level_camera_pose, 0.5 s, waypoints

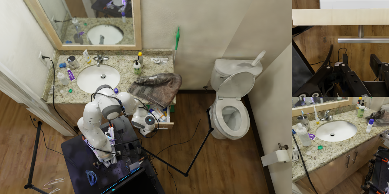R 21 1591 485, -1 100 6, 100 1 -2, 42. Camera 1518, 0 89 46, 100 0 0
R505898371499600506600501498042

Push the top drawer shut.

R509903387499598521600501499041
